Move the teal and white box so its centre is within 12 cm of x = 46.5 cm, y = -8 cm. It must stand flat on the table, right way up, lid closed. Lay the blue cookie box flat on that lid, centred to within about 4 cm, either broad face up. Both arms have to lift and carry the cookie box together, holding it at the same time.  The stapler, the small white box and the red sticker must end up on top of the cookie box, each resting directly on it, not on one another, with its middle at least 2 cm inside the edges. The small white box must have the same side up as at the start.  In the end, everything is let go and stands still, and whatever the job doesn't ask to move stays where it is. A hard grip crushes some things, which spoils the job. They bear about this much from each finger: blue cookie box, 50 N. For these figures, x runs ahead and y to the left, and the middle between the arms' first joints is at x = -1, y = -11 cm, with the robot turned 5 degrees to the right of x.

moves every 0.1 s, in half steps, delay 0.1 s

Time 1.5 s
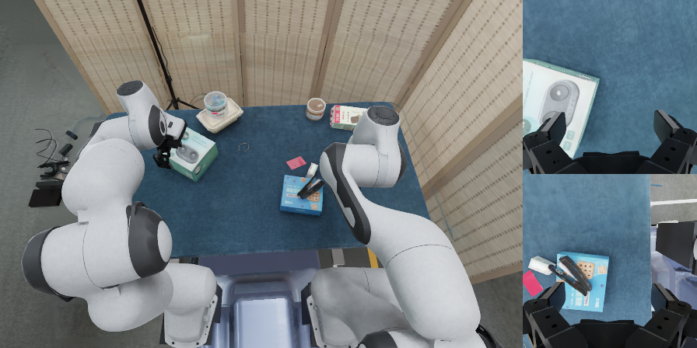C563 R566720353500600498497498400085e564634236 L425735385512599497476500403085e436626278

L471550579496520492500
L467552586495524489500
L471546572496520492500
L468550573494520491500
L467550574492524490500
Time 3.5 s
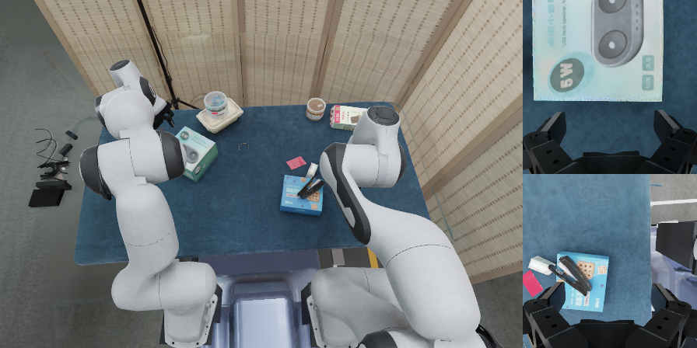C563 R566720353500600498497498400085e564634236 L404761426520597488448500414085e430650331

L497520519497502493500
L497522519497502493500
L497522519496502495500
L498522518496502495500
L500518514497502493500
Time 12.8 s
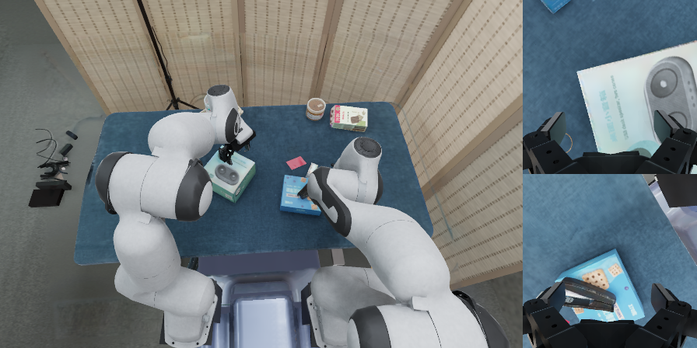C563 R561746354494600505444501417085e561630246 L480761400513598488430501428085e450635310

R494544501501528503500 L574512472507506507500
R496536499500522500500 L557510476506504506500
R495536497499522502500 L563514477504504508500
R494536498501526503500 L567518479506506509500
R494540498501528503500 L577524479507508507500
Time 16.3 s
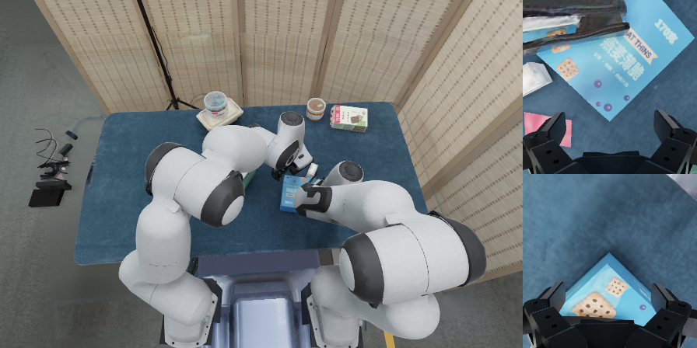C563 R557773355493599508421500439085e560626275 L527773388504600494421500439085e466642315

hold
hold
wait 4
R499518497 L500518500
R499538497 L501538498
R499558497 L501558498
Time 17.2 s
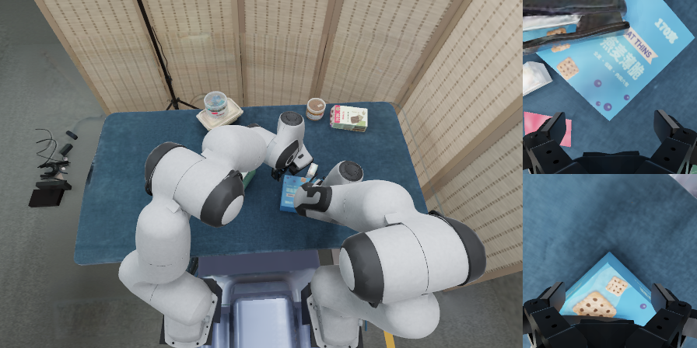C563 R557773355493599509420500439085e560626275 L527773388504600494421500439085e466642315

R498572496 L501572498499502502500
R495572497 L501570498
R494564501 L503562499
R494554506 L505550503
R494548508 L506542506
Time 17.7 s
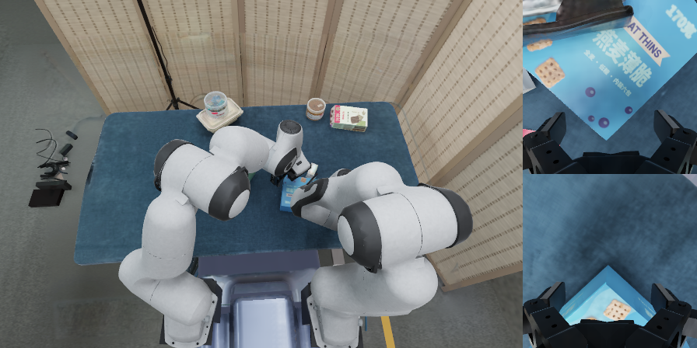C563 R557784354493599508420499440085e561628291 L527784387504600494421499439085e469646320

R494532508501498498460 L506526506503500499460
R494520508501498498460 L504516505503500499460
R497510508501498498460 L504506505500500500460
R497502508501498498461 L502502504500500500461
R498498506503498499470 L502500504500500500471
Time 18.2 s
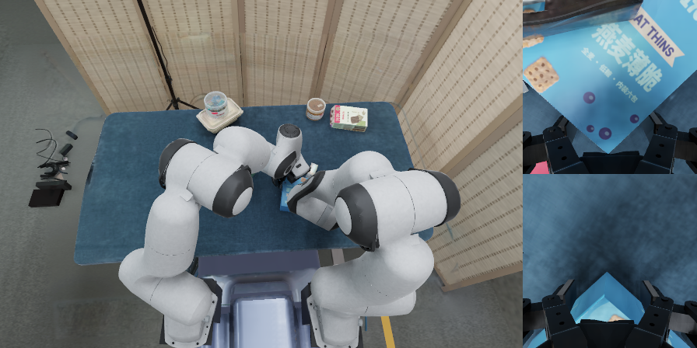C563 R557789354493599507420499440064e561631300 L527788387504600494420500439063e470649322

R498498506503498499479 L502502501500500500480
R497498505501498498488 L505502496500502500490
R489496512 L512504489
R487494516 L514504486
R488494514 L513504487
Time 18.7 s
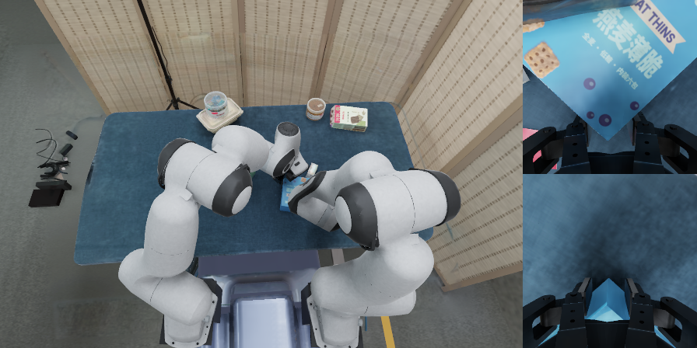C563 R558789353494600507420499440034e561631300 L526788390504600495421500439034e470649323

R488494514 L513504487
R488494514 L512504486
R488494514 L511504488
R488494514 L511504488
R488494514 L511504488
R488488514 L511498488
R488482514 L511492488
R489466512 L511476488
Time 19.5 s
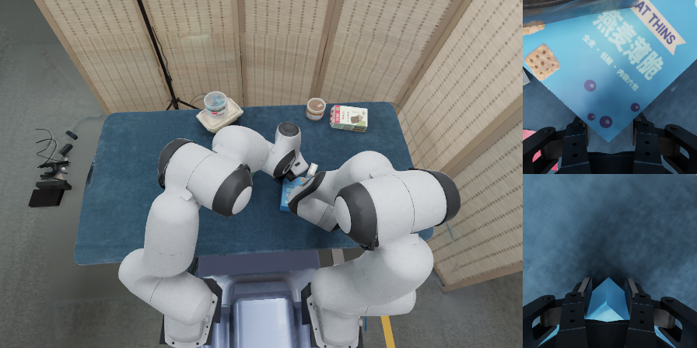C563 R558790353494600507421499439034e561630300 L526788389504600495420500439034e470649322

R489450512 L511460488
R488428511 L511438488
R487408508 L508418484
R487418506 L508426481
R487434506506500502500 L507442478
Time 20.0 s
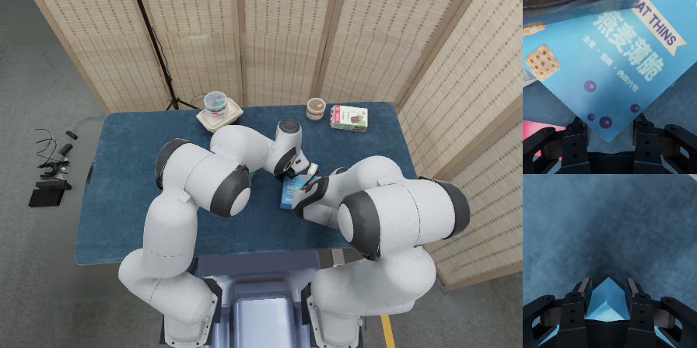C563 R558785354494600506420499439034e562629294 L526783391504600496420501440034e469647321

R489454505 L507464476
R491468503 L505478474
R489478502 L504486472
R489480502 L504486472
R491480503 L504486472
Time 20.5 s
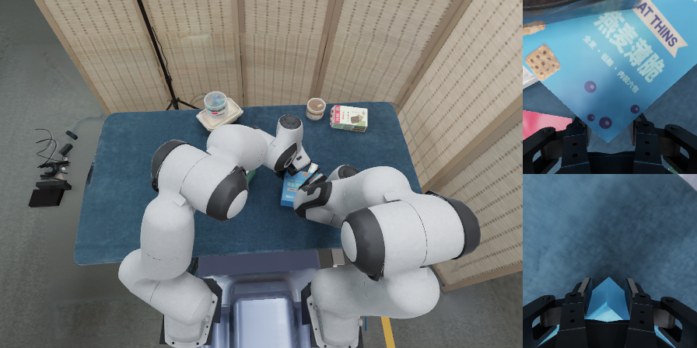C563 R558780355494600507420499439034e562627286 L527779391504600497420501440034e468645319

R491480503 L506486473
R491480503 L506486473
R491480503 L505486474
R491480503 L505486474
R491480503 L505486474
R491480503 L505486474
R491480503 L505486474
R491480503 L505486474
R476460508 L491466477
R461440512 L477444480
R436412520 L452416490
R415390530 L430394497
R399384536 L409388500
R391388538 L397392499
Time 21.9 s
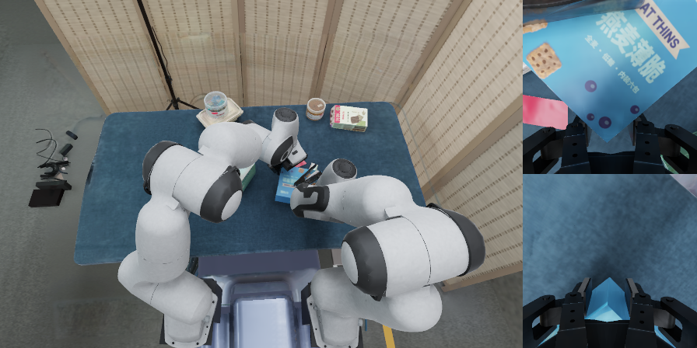C563 R551772356493600506420498439034e560626277 L520771394503600496420500440034e464642316

R392406536 L399412493
R397424532 L403430491494498498500
R412444528 L419448485492498497500
R415456527 L421460486492498497500
R412464531 L420466487493498496500
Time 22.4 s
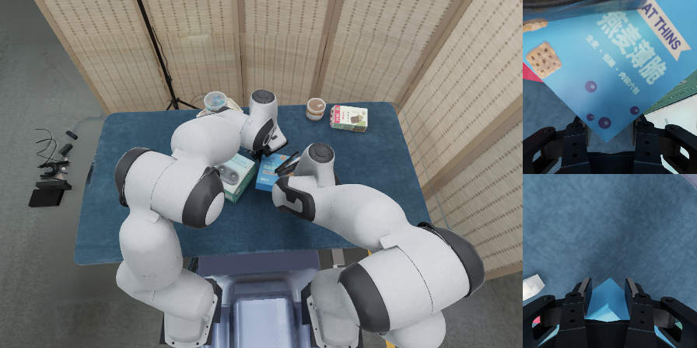C563 R534760361493599508421499439034e558626267 L503759399502600497420500440034e456636310

R417470531 L424470488495498497500
R410478534 L418472489495498497500
R409484536 L415476491493498496500
R415488534 L418478489493500496500
R411492537 L416482490493500496500
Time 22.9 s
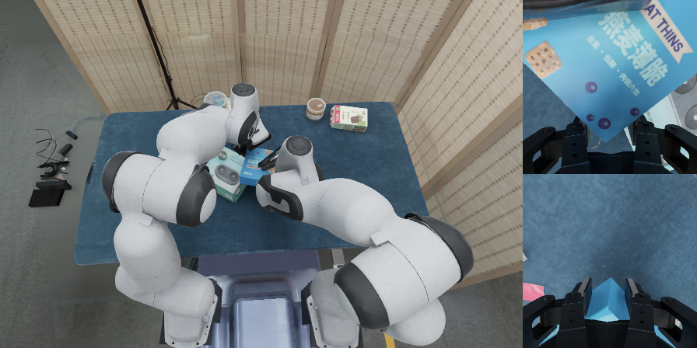C563 R517755365493599509421500438034e556626271 L487756404502600497420500440034e452634309

R408496537 L413484493493498496500
R415498537 L420486490495498497500
R414502539 L416490492495498497500
R413506541 L415494494493498496500
R419508539 L423496492493498496500
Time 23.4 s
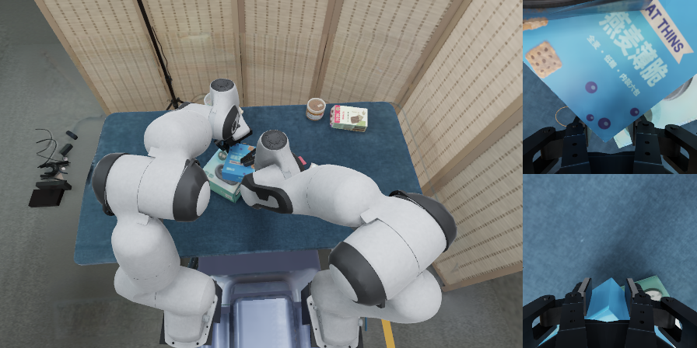C563 R501755369493599509421500438034e554627281 L471756408502600497420500440034e448634309

R419514542 L424504495494498494500
R425518541 L431510495494500494500
R442514536 L450510493494500494500
R449516533 L461516493496500495500
R458516534 L472520496496498495500
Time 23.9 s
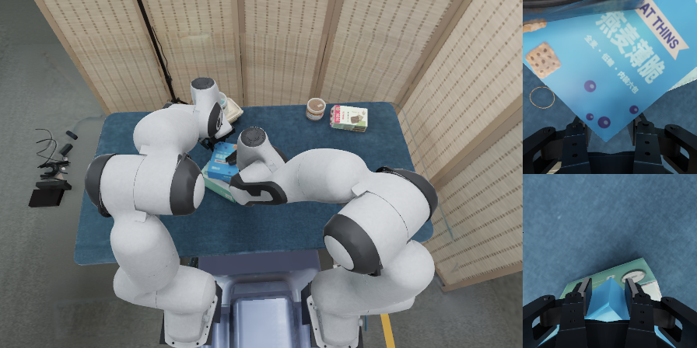C563 R489759372493599508421500438034e552629293 L458758410502600496420499440034e445634311

R463516533 L476520496496498495500
R469510532 L482516495496498495500
R477510531 L487516494496498495500
R485508531 L493514493496498495500
R488508528504504501500 L496514492496498495500
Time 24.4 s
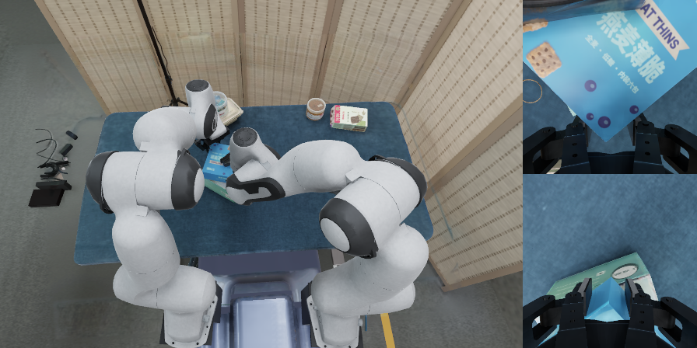C563 R483763373494600506421499438034e552632301 L453762411501600496420499440034e444636314

R489508527507504500500 L496514492497498493500
R489508527507502500500 L494514494497498493500
R489510527506502502500 L493514493497498493500
R492504526506502502500 L494510491
R494500527506502502500 L494508491
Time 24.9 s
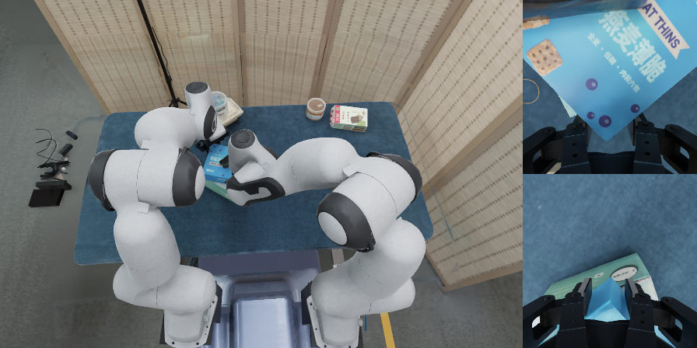C563 R482766374494600506421499439034e551633304 L452765412502600496420499440034e444637315

R494500527506502502500 L494508491
R494500527506502502500 L494508491
R494500527506502502500 L494508491
R494500527506502502500 L496506492
R494500527506502502500 L496506492
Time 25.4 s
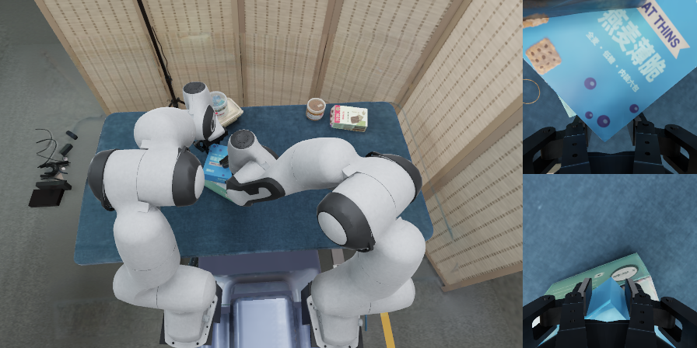C563 R482766374495600506421499439034e551633304 L452765411504600495420501440034e444637316

R494500527 L496504492
R494500527 L496504492
R494500527 L497504493
R494500527 L497502493
R494500527 L497502493
R494500527 L497502493
R494500527 L497502493
R494500527 L497502493
R494500527 L497502493
R494500527 L497502493
R494500527 L497500493
R494500527 L497500493
R494500527 L497500493
R496500524505502503528 L496500495499500502528
R498500521505502503528 L494500498499500502528
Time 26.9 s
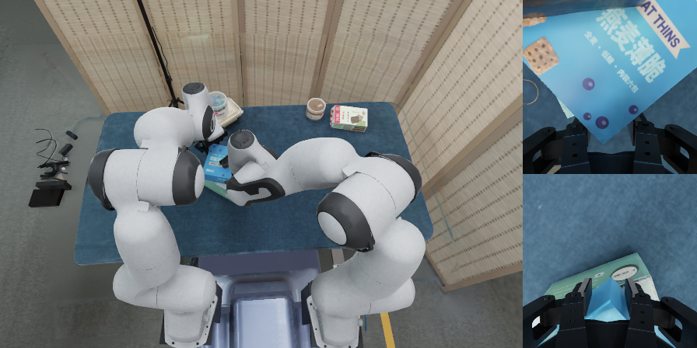C563 R482766374495600506421500439036e551633304 L452766411505600495420501439036e444637316

R503500514505502503525 L491498506499500502525
R511498505503502499516 L489490519502502501516
R522492493501502498508 L484474535503500502507
R531484482 L479462546
R533456483501498496519 L482438546506496502500
